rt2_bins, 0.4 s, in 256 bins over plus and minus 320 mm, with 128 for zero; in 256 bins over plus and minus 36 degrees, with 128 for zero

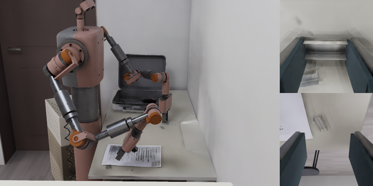R 283 -465 80, -53 0 -85, 1 -100 -1, 32. L 483 99 15, 0 0 -100, 31 95 0, 30. Camera 518 -1776 879, -10 93 -34, 99 10 0

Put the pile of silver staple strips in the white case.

0 128 128 128 128 128 128 149 128 129 156 128 128 128 255
